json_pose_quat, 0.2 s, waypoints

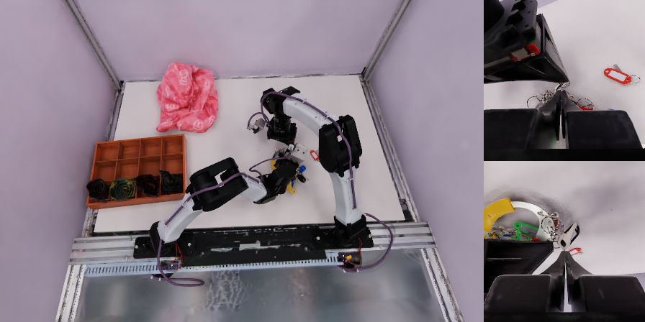R 350 -163 60, -6 -11 -99, 94 -34 -2, 3. L 322 -155 53, 90 -41 -13, -43 -89 -17, 2. Camera -177 47 947, 47 -2 -89, -5 -100 0
{"right": {"position": [0.350, -0.163, 0.060], "rotation": [0.028, 0.816, 0.575, -0.053], "gripper": 0.003}, "left": {"position": [0.322, -0.155, 0.053], "rotation": [0.083, 0.717, -0.222, 0.656], "gripper": 0.002}}

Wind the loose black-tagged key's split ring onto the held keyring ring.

{"right": {"position": [0.354, -0.163, 0.061], "rotation": [0.032, 0.818, 0.573, -0.047], "gripper": 0.000}, "left": {"position": [0.335, -0.145, 0.065], "rotation": [0.088, 0.717, -0.198, 0.663], "gripper": 0.000}}
